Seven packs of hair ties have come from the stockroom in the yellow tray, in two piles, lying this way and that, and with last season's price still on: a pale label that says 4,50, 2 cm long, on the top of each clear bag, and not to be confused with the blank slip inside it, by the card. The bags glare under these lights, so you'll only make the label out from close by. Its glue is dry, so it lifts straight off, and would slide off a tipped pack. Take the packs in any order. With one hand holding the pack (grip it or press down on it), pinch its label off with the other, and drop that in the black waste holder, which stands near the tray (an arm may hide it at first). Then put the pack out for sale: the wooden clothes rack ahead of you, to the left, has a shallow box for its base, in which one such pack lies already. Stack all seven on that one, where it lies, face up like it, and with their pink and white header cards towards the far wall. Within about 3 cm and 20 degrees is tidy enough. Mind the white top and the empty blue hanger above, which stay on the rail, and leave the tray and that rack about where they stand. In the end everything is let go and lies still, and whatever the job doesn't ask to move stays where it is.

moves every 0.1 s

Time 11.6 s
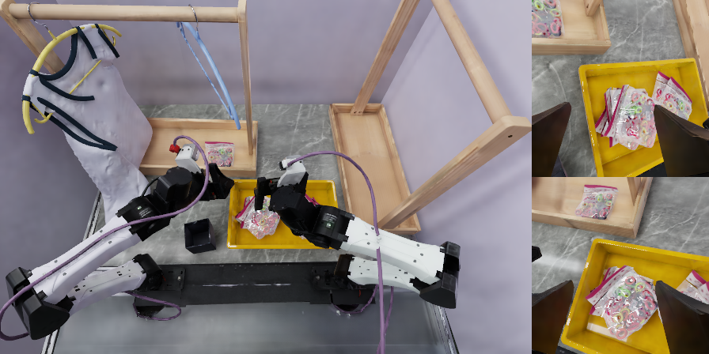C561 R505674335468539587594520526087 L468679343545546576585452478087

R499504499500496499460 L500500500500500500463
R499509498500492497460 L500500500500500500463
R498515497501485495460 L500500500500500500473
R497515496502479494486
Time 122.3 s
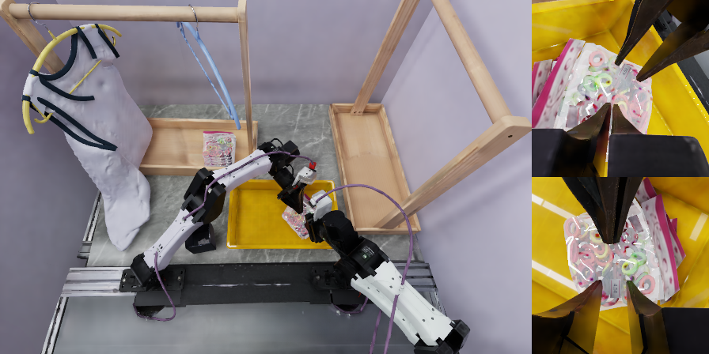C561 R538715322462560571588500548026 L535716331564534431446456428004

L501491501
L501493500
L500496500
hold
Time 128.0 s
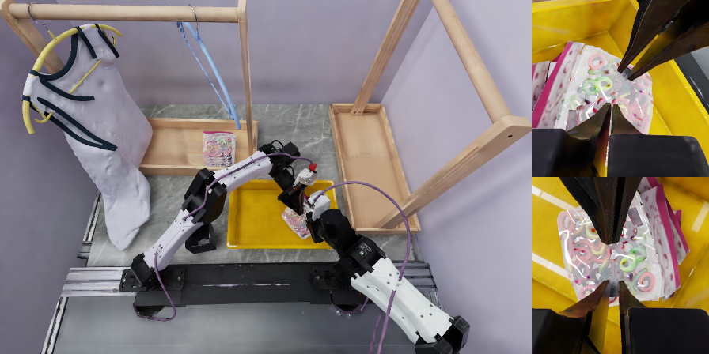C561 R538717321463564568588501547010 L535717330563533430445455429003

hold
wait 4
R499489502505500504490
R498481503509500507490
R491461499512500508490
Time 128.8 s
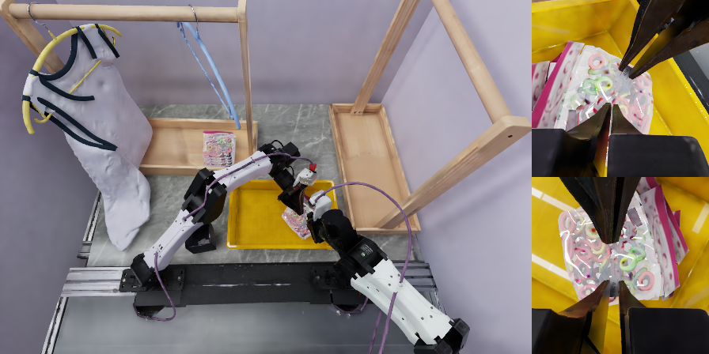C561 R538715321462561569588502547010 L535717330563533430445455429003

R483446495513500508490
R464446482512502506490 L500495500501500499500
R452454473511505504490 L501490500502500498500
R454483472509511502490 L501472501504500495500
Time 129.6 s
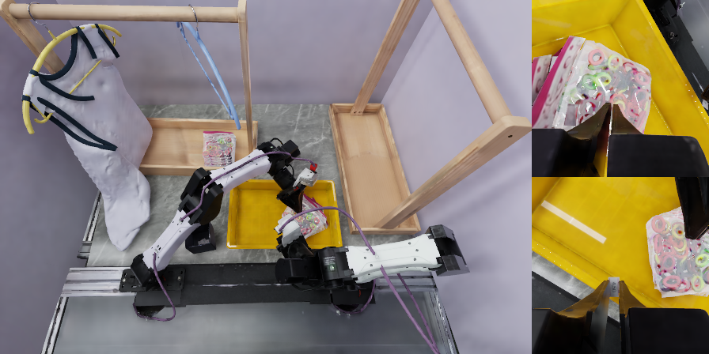C561 R516709305462556574585489552010 L534714331562543435449459425003

R491481508507510516490 L500461500525497504500
R494482507506507512490 L498468499526499505500
R495484506505505509490 L497473500527499505500
R496486505505504507490 L498475504530501503500
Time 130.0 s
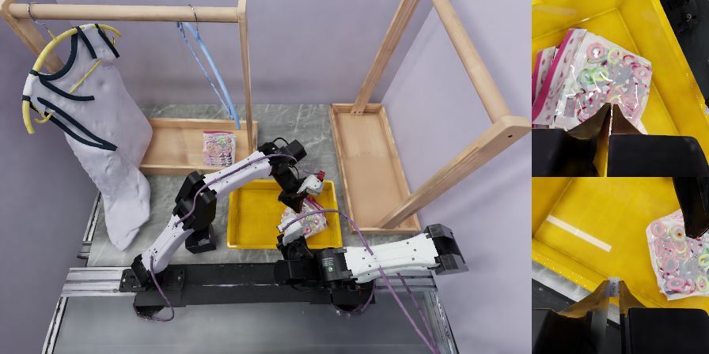C561 R515708306463552577588494547010 L532713329556563447452472417003

R496486504505503507490 L496475504532503501500
R497488503505502506490 L497473506532506498500
R498491503503501504490 L499471508532508494500
R500494503502501502490 L503470510527507491500
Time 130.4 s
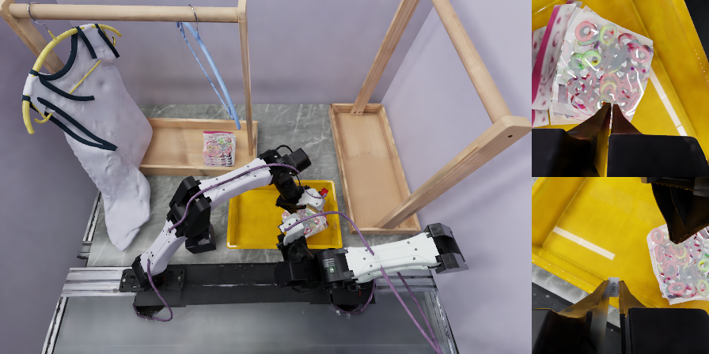C561 R514705307461547579589497545010 L528714328547580461449489415003

R500497502 L505470510522506489500
L510469510516505488500
L512468509511504488500
R501502500 L513467507508503488500
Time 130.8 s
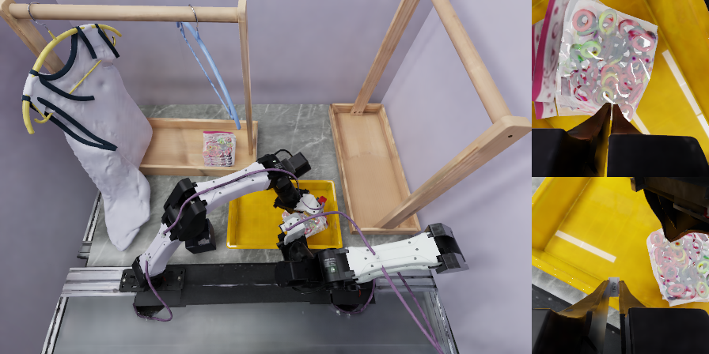C561 R513704307461546580589498545010 L527715329545584469445498416003

R501502500 L513467505506502488500
R501502500 L513466503505502488500
R501502500 L512466503504502488500
R501502499 L511468501503502490500
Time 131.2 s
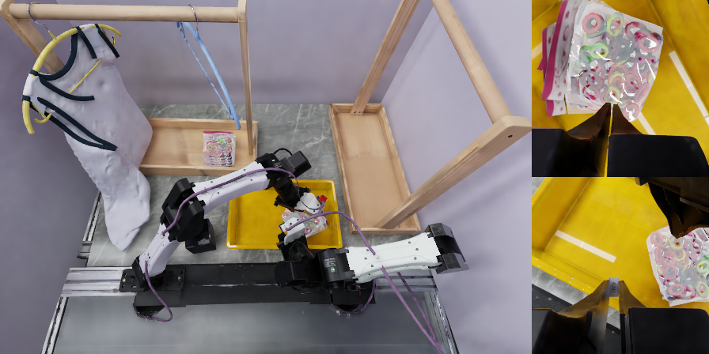C561 R513704307461546580589498545010 L528712330548583472445504417003

R501502499 L508475500502501492500
R501502499 L506486499500501495500
L505495498499501497500
L503500498
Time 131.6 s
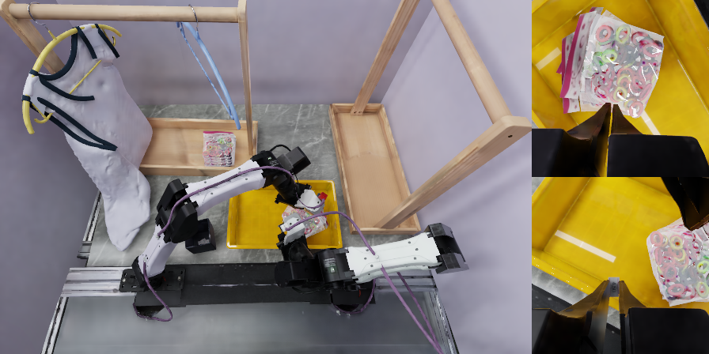C561 R514704307461546580589498545010 L530706330553581473444508417003

L502501499
L502501500
L502502500
L501502501
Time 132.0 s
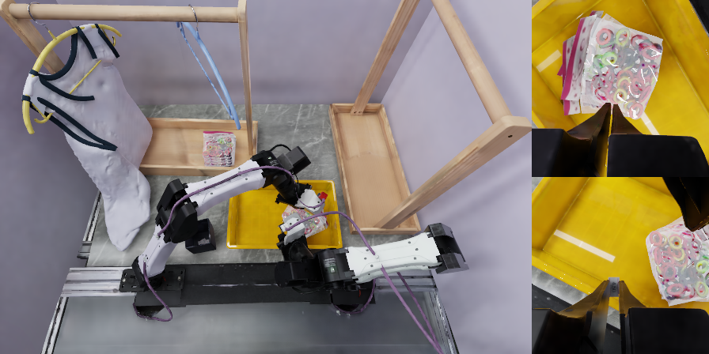C561 R514705307462546580589497545010 L530706330553580472444508418003

L500503500
L500504500
L500504500
L500504500
L499504500
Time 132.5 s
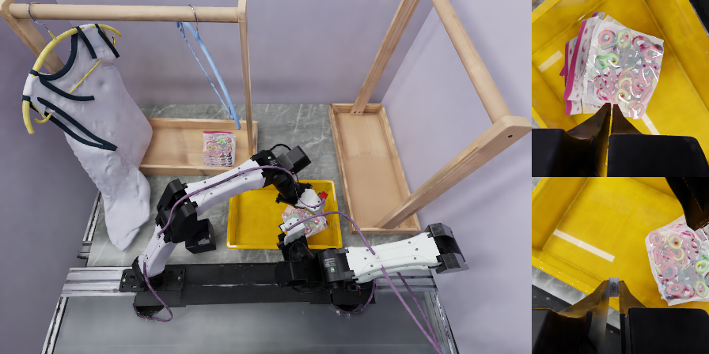C561 R514705307462546580589497545010 L530705330554580472444509418003

L499505500
L499505500
L498512500498499503540
L497517501498499504540
L496521501497498505540
